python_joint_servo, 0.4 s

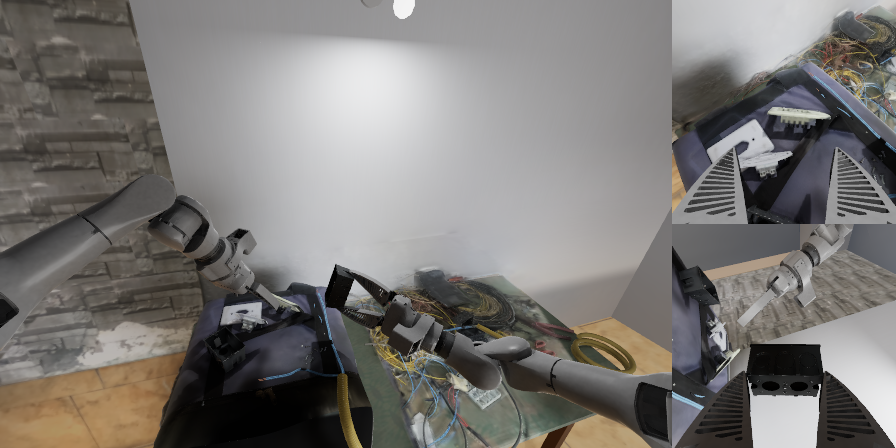R joints -33 -45 -70 -64 -34 44 -41, 463 -10 517, 51 84 17, 16 -29 94, 95. L joints 21 55 38 -98 -92 79 25, 485 238 473, 43 -20 -88, -42 -91 0, 120. Base. Camera -110 24 969, 91 0 -41, 0 -100 1
right.servo_j([-0.583, -0.784, -1.219, -1.114, -0.601, 0.761, -0.707])
right.gripper.move(0.095)
left.servo_j([0.361, 0.960, 0.666, -1.709, -1.612, 1.385, 0.433])
left.gripper.move(0.120)
base.move(0.000, 0.000, 0.000)

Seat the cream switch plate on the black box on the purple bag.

right.gripper.move(0.092)
base.move(0.005, 0.004, -0.039)
